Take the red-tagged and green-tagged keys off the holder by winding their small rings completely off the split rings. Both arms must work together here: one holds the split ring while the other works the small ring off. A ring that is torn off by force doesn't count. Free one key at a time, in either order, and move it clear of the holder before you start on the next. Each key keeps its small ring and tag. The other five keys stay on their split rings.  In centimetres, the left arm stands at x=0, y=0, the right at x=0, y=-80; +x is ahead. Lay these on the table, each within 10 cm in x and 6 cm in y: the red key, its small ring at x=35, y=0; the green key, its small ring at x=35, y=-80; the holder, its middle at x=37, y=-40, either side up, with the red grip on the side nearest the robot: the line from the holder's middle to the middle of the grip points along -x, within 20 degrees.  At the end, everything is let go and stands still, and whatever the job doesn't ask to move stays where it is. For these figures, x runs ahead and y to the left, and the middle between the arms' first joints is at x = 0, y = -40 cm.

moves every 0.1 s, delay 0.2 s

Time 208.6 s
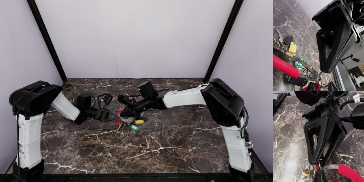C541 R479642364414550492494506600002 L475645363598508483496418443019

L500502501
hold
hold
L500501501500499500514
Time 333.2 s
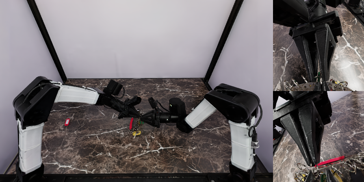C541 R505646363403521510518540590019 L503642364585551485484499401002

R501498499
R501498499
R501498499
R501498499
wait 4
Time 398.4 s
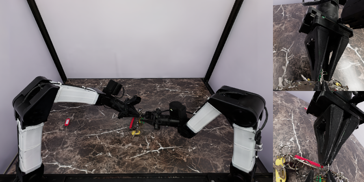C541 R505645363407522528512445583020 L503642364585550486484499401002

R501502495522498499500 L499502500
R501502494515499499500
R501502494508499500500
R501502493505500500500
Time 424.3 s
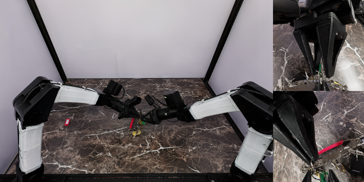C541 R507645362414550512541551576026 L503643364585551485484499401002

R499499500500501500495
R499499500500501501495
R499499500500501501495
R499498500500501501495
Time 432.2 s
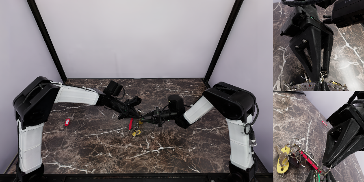C541 R506647362402519494482430570019 L503643363585551485484498401002

hold
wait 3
R500499500500501500514
R500499500500501500512
R500499500500501500508
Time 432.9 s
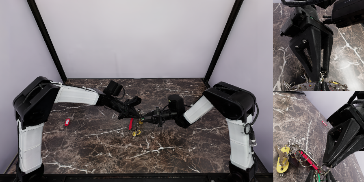C541 R506647362402519494482430570021 L503643363585551485484498401002

R500497501 L500500497
R500497501 L500500497
R500497501 L500500497
R500497501 L500500497
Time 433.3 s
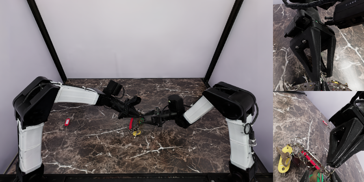C541 R506647362402519494482431570032 L503643364585551486484499401002

R500497501 L500500497
R500497501 L500500497
R500497501 L500500497
R500497501 L500500497
R500497501 L500500497
R500497501 L500500497
R500497501 L500500497
R500498501 L500501497
R500498501 L500501497
R499498500 L500501498
R499498501 L500501498
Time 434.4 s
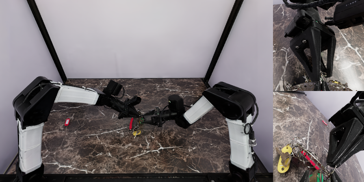C541 R506647362402519494482431570032 L503643364585551486484499401002

R499498501
R500498501
R499498500
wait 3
R500498501493502500500
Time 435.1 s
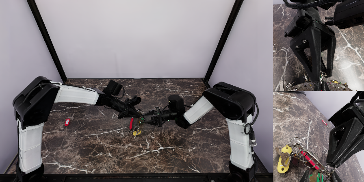C541 R506647362402519494482431570032 L503643364585551486484499401002

R500498500485504500500
R500498501479506500500
R500498501476508500500
R500499502474508500500
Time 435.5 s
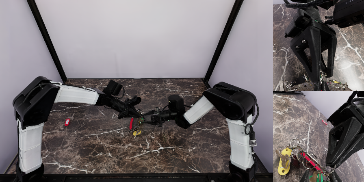C541 R506647362402519495483436575032 L503643364585551486484499401002

R500499504473509500500
R501499505472510500500
R501500505472510500500
R502501506472511499500
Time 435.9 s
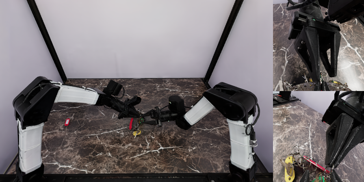C541 R505646361402518496488456589032 L503643364585551486484499401002

R501501506472511500500
R501501506472511500500
R501501506472511501500
R502500507472511501500
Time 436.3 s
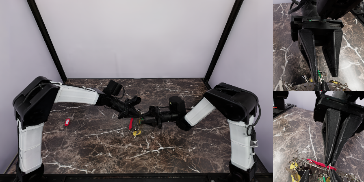C541 R505646361402519499495480598032 L503643364585551486484499401002

R502499507472511502500
R502499507473511502500
R501498507474511503500
R501498506474511503500
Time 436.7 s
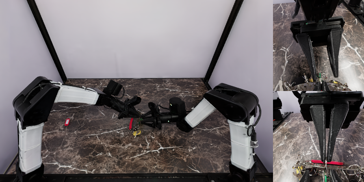C541 R506646361402519502503508600032 L503643364585551486484499401002

R501497507474511503500
R501496507474511504500
R501496507474511504500
R501496507474511504500
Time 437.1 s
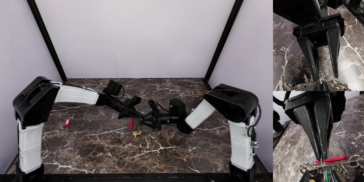C541 R506647360402520505512534593032 L503643364585551486484499401002

R501496507475511504500
R501495508482509504500
R502495508490507503500
R502496508497505502500
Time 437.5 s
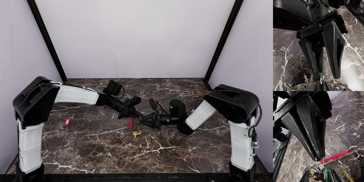C541 R505646360402520508518557580032 L503643364585551486484499401002

R502496507500504502500
R501496507502503502500
R501496507503503502500
R501497506503502501500
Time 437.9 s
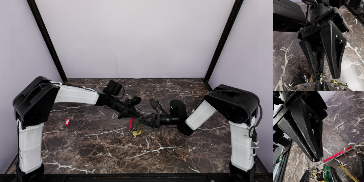C541 R505646360402519509520564575032 L503643364585551486484499401002

R501498505
R501500503
hold
hold
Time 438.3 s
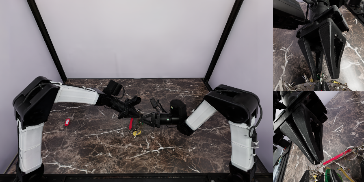C541 R505645361402518511520563575032 L503643364585551486484499401002

R500502503
R500504506
R500504505
R500503505
R500504506
R500504506
R500504506
R500504506
R500503505
R500502504
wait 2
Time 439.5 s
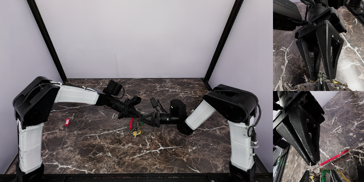C541 R505646362402518511520562575032 L503643364585551486484499401002

hold
hold
hold
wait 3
R500501498499500500495
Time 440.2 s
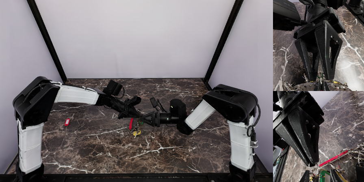C541 R505646363402518511520562576032 L503643364585551486484499401002

R500501498499500500495
R499502497499500500495
R499502497499500500495
R499502497499500500495
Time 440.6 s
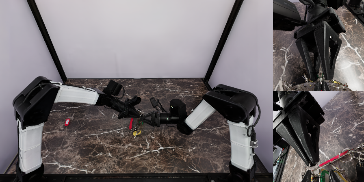C541 R505646363402518511520562576027 L503643364585551486484499401002

R499501497500500500495
R499500497500500500495
R500500497500500500495
R500501498499501500495
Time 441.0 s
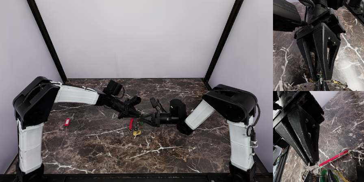C541 R505646363402518511520562576021 L503643364585551486484499401002

R500501499499501500495
R501501499499501500495
R501501499499501500509
hold
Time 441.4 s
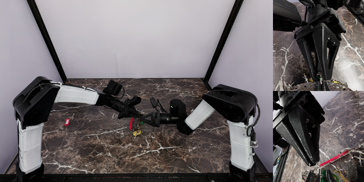C541 R505646363402518511520562576019 L503643364585551486484499401002

hold
hold
hold
hold
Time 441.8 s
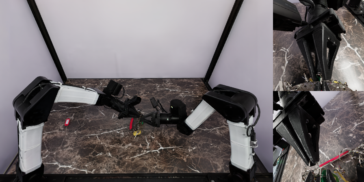C541 R505646363402518511520562576020 L503642364585550486484499401002

hold
R501501499507499497500
R501501499515498494500
R501501498522497492500
R501501498526497490500
R501501497527497489500
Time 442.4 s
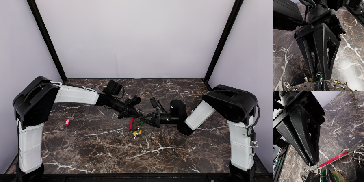C541 R506646363402518512520557580020 L503642364585550486484499401002

R501500497528497488500
R502500497529496488500
R502500497530496488500
R502501497530496489500
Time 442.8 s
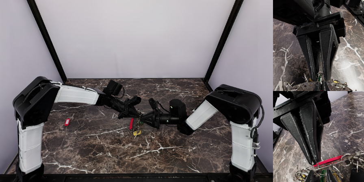C541 R505646363404522515523535591020 L503642364585550486484499401002

R502500497530496489500
R502500498530496490500
R502500498530496490500
R502500498530496490500
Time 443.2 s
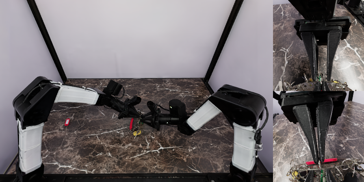C541 R505646362405525519521507597020 L503642364585550486484499401002

R502499500530496491500
R502496502531497492500
R501493502532496493500
R500491502525497495500
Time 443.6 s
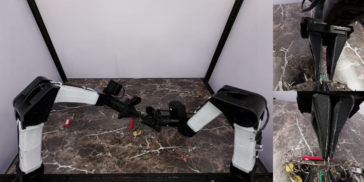C541 R506648361407528522517482597020 L503642364585550486484499401002

R499488502519498498500
R498486503513498500500
R498486502509499501500
R498486502507499502500
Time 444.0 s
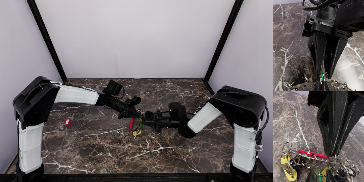C541 R507650361408530525513464592020 L503642364585550486484499401002

R498486502506499502500
R498487501505499502500
R498490501504499502500
R499494501
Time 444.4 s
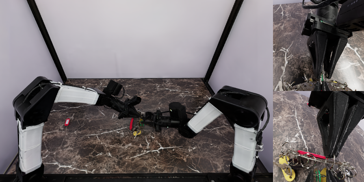C541 R507648362408529525512459591020 L503642364585550486484499401002

R499498500
hold
hold
hold
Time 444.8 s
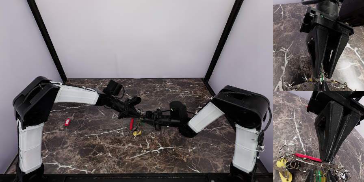C541 R506646362407527526512457589020 L503642364585550486484499401002

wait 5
R502501499
R504501499
R508500498
R511500497
R516498495
R519497495
R518496496
R516498498
R515500498
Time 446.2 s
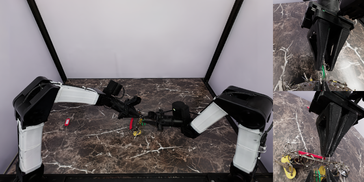C541 R509645360407526525512457590020 L503643364585551486484498401002

R515501498
R515501498
R515501498
R513503498
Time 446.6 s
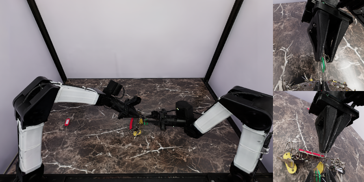C541 R512644360406525525512457589020 L503643364585551486484498401002

R511506499498501497500
R508507499498501497500
R507509499497501497500
R507510499497501497500
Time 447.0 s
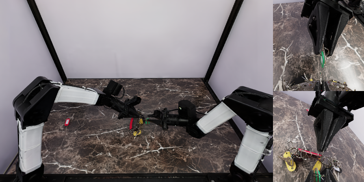C541 R514641360406524525512455589020 L503643364585551486484498401002

R507510499497501497500
R507509499497501497500
R504506500
R502503500
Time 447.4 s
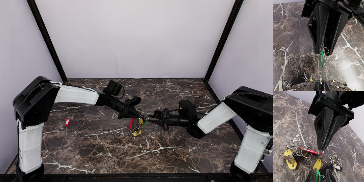C541 R515643360406525525512456589020 L503643364585551486484498401002

hold
hold
hold
hold
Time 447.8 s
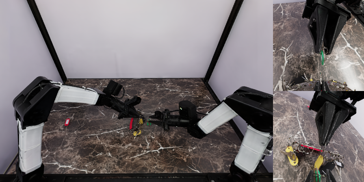C541 R516644360407527525512457590020 L503643364585551486484498401002

R510497498496506498500 L500500503500493501499
R521495496492512496500 L501500506500486501499
R530493496488518494500 L501500510500480501499
R534494500486523494500 L504492513502476500499
R536503506483526493500 L508481517505475498499
R539513509480527492500 L510476520506474497499
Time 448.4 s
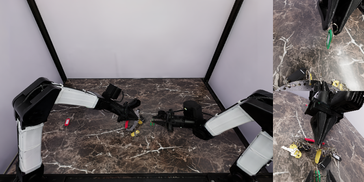C541 R522638357410530532519460590020 L501649364583555495498494400002

R541517513479528491500 L509477522505473497499
R543517516480529492500 L508479523505472497499
R545516519481529493500 L506480523504471497499
R546516521482529494500 L505479523504471497499
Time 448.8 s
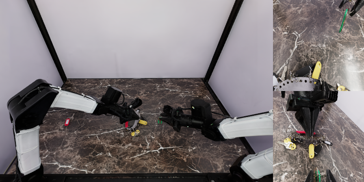C541 R531637359419538545535468588020 L502649367581557511516496401002

R547514524483529495500 L504478524505471497499
R546509527484529496500 L504477525505471496499
R534503523489522497500 L502477521505477496499
R532496526491521499500 L502477521505478496499
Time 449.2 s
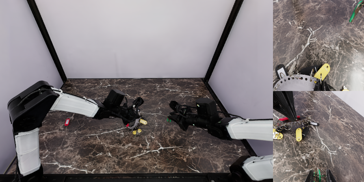C541 R544641364435550557554478581020 L503650370574560530539497408002

R534493527493520499500 L502477522505479496499
R532492526494519500500 L503477520505481495499
R535489528494520500500 L505476521505480495499
R536489527494519500500 L506476523505479495499
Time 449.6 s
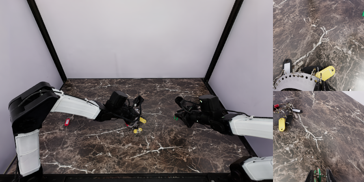C541 R554642369448558563568484571020 L502651373566562543555499416002

R535489527494518500500 L506476523505480495499
R537491527494519500500 L505481523504479496499
R538494526493519500500 L503488522502479498499
R536497524492518500500 L502493520501480499499
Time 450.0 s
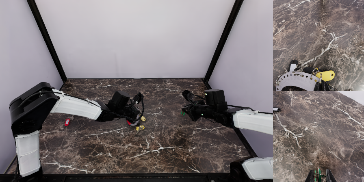C541 R565639376459561568579486560020 L503647377560560554567500425002

R539498525492519500500 L501493520501479499499
R540498525492520501500 L499492521501478499499
R537499523493519501500 L499492520501479499499
R540502522492520501500 L498493522501478499499
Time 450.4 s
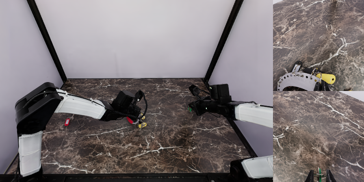C541 R576638382470566569588490547020 L503647381550560562577500437002

R542504520492522501500 L497494523501477500499
R535504517493519501500 L497494520501480500499
R535513512493521502500 L496494522501478500499
R533521506492522503500 L493495523501476500499
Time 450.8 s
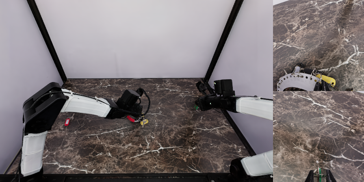C541 R587639388482571568594493532020 L503648386539562569587500450002

R527518505494519502500 L495494520501480500499
R520525498494517502500 L493497521501480500499
R512530491495515503500 L490498520500480501499
R509536487495514503500 L491498522501480501499
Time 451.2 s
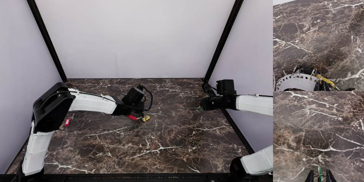C541 R595644389491575565599497517020 L502648391527563573594500465002

R507537487496512502500 L489499525500480501499
R506529493498510501500 L487500525500481501499
R504528493497507500500 L487500524501483501499
R503530489494506499500 L485499521501485502499
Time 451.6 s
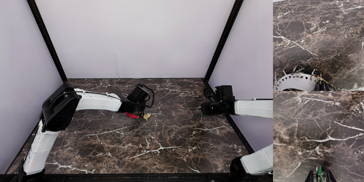C541 R597651385494577564600501508020 L502650395517565574597500477002

R502532486491505499500 L484499520501487502499
R502532484490504499500 L486499518501488502499
R503533482489504499500 L487498518502489502499
R502535480488503499500 L487499517502489502499
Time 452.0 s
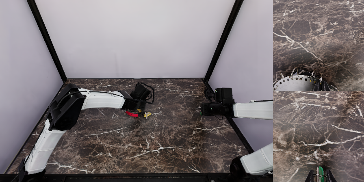C541 R597652387496573568600501505020 L501651399511566574599499486002

R501535479487503499500 L488499516502489502499
R501536478486503499500 L488499517502490502499
R500537477486503499500 L488498516502490502499
R500537477485503499500 L488497513503492502499
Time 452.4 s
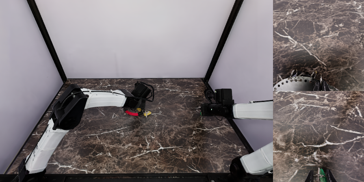C541 R598653387496572569600501505020 L500652402507567574600499491002

R500536476485503500500 L489495510503493502499
R501536476485503500500 L490495508503494502499
R500536476484502500500 L491494508503494502499
R499536476484502500500 L491494508503494502499
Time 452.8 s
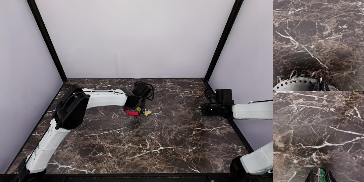C541 R598653387497572570600500504020 L500653404505568573600499494002

R499535475484502500500 L492495508503495502499
R500521483490502500500 L494496506503496501499
R501498500 L496498503
R501498500
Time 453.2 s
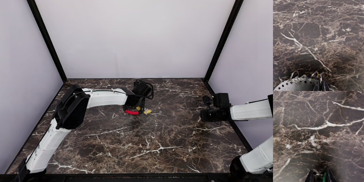C541 R598662381498580560600501502020 L498652405501567575600501498002

R501498500
R501498500
R501497501 L502500499
R501498501 L502500499
